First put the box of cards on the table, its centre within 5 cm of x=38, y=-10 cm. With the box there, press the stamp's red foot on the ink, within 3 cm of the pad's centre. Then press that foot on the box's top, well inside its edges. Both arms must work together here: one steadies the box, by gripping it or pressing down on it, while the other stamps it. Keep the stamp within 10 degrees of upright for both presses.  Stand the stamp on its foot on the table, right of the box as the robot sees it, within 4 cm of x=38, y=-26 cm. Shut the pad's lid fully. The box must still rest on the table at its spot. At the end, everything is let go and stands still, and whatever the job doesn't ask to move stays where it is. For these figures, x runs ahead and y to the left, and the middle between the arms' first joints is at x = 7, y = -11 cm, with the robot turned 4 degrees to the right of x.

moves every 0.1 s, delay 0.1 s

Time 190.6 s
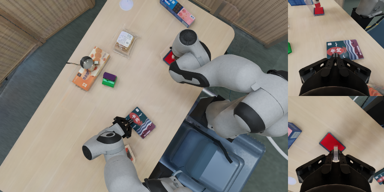C587 R545847314499600499504499400014e594702250 L487858231553576538559499419001e501711167

R505521510502496499490 L498505501
R505521508502496499490 L498505501
R506520507502496499490 L498505500
R506520507502497499490 L498505500
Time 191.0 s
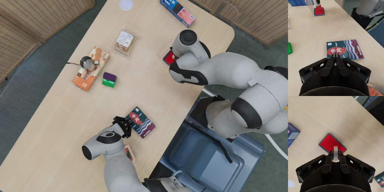C587 R545850315499600499504499400014e592703253 L487858231553576538559500419001e501711167

R507519506502497499490 L498505500
R507516507502497499490 L498505500
R506513507502497499490 L498505500
R506511507502497499490 L498505500
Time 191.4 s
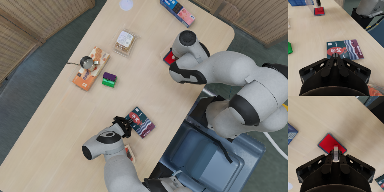C587 R546853314499600499505499400014e591703255 L487858231553576538559500419001e501711167

R505510507502497499490 L498505500
R505510507502497500490 L498505500
R505509506 L498505500
R504508503 L498505500
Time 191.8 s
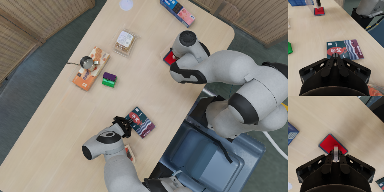C587 R546853316499600500506501400014e590703256 L487858231553576538559500419001e501711167

R504508501 L498505500
R503508499 L498505500
R503508498 L498505500
R503508498 L498505500
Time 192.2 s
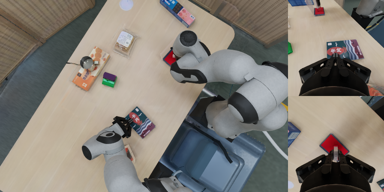C587 R546853317499600501507501400014e591703255 L487858231553576538559500419001e501711167

R503507498 L498505500
R503507498 L498505500
R503507498 L498505500
R503507498 L498505500
R503507498 L499505500
R499487490 L499505500
R496466483 L499505500
R489465469 L499505500
R482465457 L499505500
R477470449 L499505500
R481476452 L499505500
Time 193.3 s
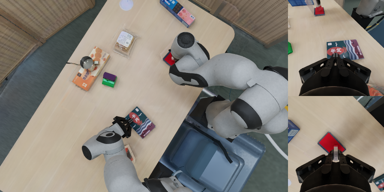C587 R542849310500600501509501400014e592702251 L487858231553576538559500419001e501711167

R482481451 L499505500
R483483451499503501490 L499505500
R481484448499503501490 L499505500
R484484455499503501490 L499505500
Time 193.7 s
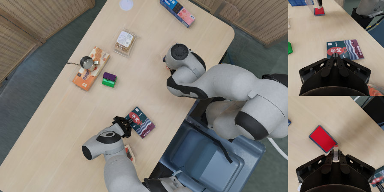C587 R536848297500600501510501401014e593701245 L487858231553576538559500419001e501711167

R484483454500503501490 L499505500
R484483453500503501490 L499505500
R482483450500503501490 L499505500
R486484456500503501490 L499505500
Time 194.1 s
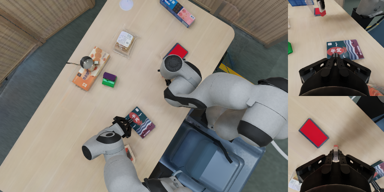C587 R530848287500600501510501401014e593701241 L487858231553576538559500419001e501711167

R486484456500503501490 L499505500
R486484455499504501490 L499505500
R484484451499504501490 L499505500
R488484458500503501490 L499505500
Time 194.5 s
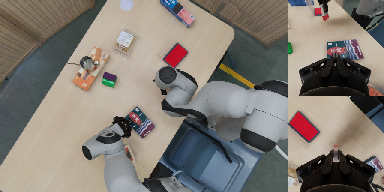C587 R524848276500600501509501400014e593701238 L487858231553576538559500419001e501711167

R487484457 L499505500
R485484456 L499505500
R483485453500503501490 L499505500
R484484459499503501490 L499505500
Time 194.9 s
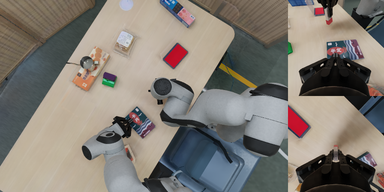C587 R520848264500600501510501400014e593701236 L487858231553576538559500419001e501711167

R483485458499503500490 L499505500
R482486457499503500490 L499505500
R480487453499503500490 L499505500
R483489458499503499490 L499505500
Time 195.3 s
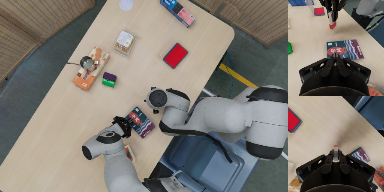C587 R514846254498600502510502401014e593701234 L487858231553576538559500419001e501711167

R483491456498503499490 L499505500
R482493455498503498490 L499505500
R480494452498503498490 L499505500
R483495458498502498490 L499505500
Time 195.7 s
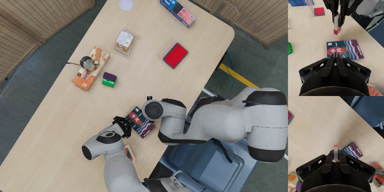C587 R509845243497600502508502400014e591702233 L487858231553576538559500419001e501711167

R482501461498502498490 L499505500
R484506466499501497490 L499505500
R484509469499501497490 L499505500
R485509472499502498490 L499505500
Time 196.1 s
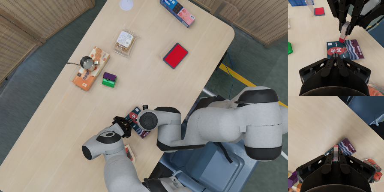C587 R504847233498600502509502400014e586703235 L487858231553576538559500419001e501711167

R486508476 L499505500
R489504483 L499505500
R494504489 L499505500
R497504493 L499505500
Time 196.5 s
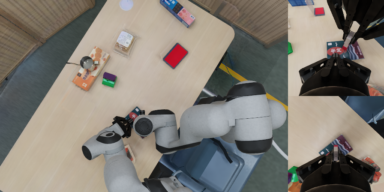C587 R501850228499600500508500400014e580704239 L487858231553576538559500419001e501711167

R500505496 L499505500
R501505497 L499505500
R502506499 L499505500
R503507500 L499505500
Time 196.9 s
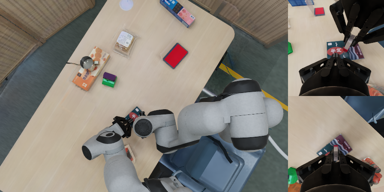C587 R501852227499600500508500400014e578705240 L487858231553576538559500419001e501711167

R503506500 L499505500
R503506500 L499505500
R503506500 L499505500
R504506500 L499505500
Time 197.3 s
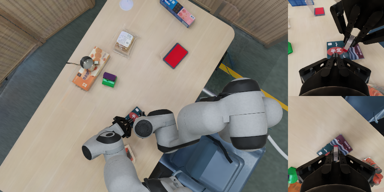C587 R501852227498600501508501400014e578705241 L487858231553576538559500419001e501711167

R504506500 L499505500
R504506500 L499505500
R504506500 L499505500
R504506500 L499505500
R504506500 L499505500
R504506500 L499505500
R504506500 L499505500
R504506500 L499505500
R504506500 L499505500
R504506500 L499505500
R507492506 L499505500
R511479512 L499505500
R513473515 L499505500
R521473527 L498490499
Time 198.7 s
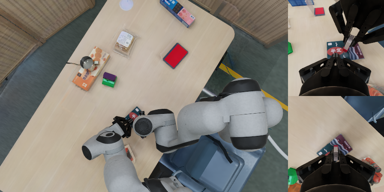C587 R501851228499600497507497400014e579704240 L487858231553576538559500419001e501711167

R528476536504500499490 L498476498
R531480539504500499490 L497466497
R534483543504501499490 L495454488
R534485544503501500490 L495445480
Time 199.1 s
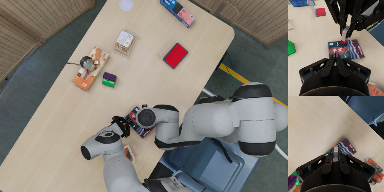C587 R507849238499600499508499400014e585703236 L484856232552576539559501419001e503710165

R532485540 L496444475
R532485540 L497443469
R531485540 L498445463
R529485537 L500450462
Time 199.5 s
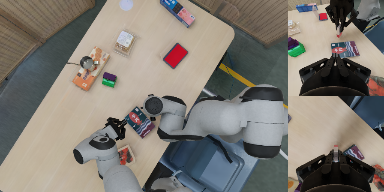C587 R515849252500600500508500400014e591702235 L478841228552576540559502419001e509706157

R525494530 L505463468
R520500522 L510475476497500499499
R515505514 L515485482497500499499
R511507510 L516490484496501499499
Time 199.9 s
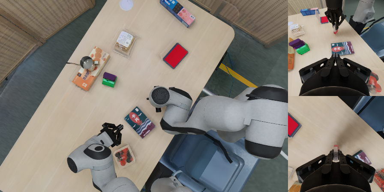C587 R521850259500600500508500400014e592701235 L476836224551576541559503420001e512704152

R508508508 L515491485496501499499
R505507506 L514490486496501499499
R503507504 L512489489
R501507502 L507488493
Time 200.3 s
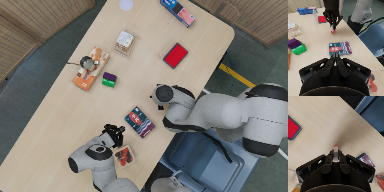C587 R523853261499600501507501400014e590702237 L479836221553576537558499419001e514703151

R500507501 L503489497
R500508501 L500492499
R500507500 L499497501
R500505500 L498501501
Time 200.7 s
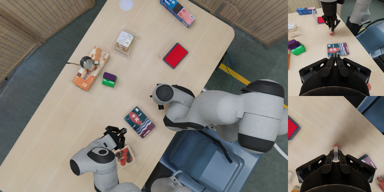C587 R523855262499600500509500400014e588702239 L480833220552577538559500419001e517702148

L498503502
L498504502
R500501498 L498504502
R500501498 L498504502
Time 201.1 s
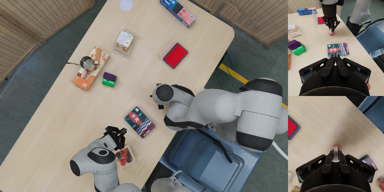C587 R523856262499600501509501400014e587702240 L480833220552577538559500419001e518702147

R500501498 L498504502
R500501498 L498504502
R500501498 L498504502
L497503502
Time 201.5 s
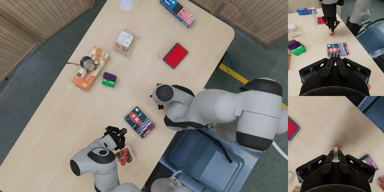C587 R523856262499600501507501400014e587702240 L480833220552577538559500419001e518702148

L497501503
L497500503
L497499502
L499499501
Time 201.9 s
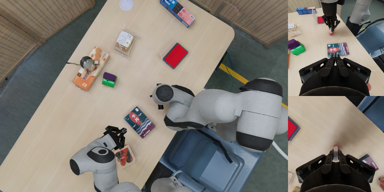C587 R523856262499600501507501400014e587702240 L480834221552577537559499419001e517702148

hold
hold
hold
R501500499499500499528
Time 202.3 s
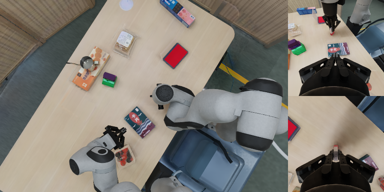C587 R523856262499600501507501400014e587702240 L479834221552577537559500419001e517702149

R501500500499500499528
R501500500499500499528
R500499501500500500519
R497472503500500501508
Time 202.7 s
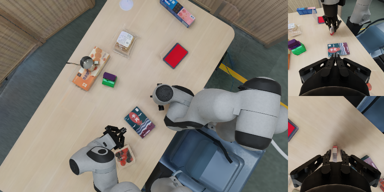C587 R524857260501600499507499400042e587702240 L479834221552577537559500419001e517702149

R496445504
R494440518
R494440531503499503500
R496449541503499503500
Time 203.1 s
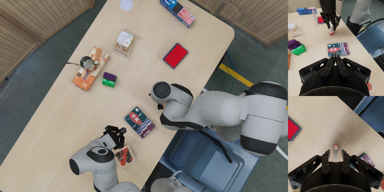C587 R521846266501600499506499400043e592701236 L479834221552577537558500419001e517702149

R500465533
R500474537
R499478540
R498478546
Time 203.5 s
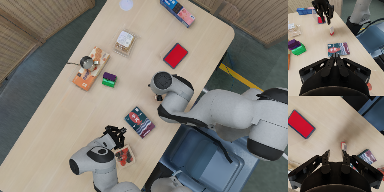C587 R521841275500600500505500400043e597701234 L479834221552577537558500419001e517702149

R498481538
R496485539
R494490540
R493492545
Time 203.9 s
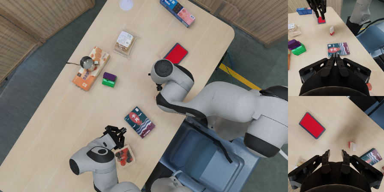C587 R520838287499600501505501400043e595701237 L479834221552577537558500419001e517702149

R494494537
R493494539
R493494541
R492493546
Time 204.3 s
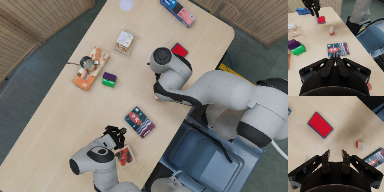C587 R519838298499600501505501400043e592702244 L480834221552577537558500419001e517702149

R493492538
R493492540
R493492541
R492491546
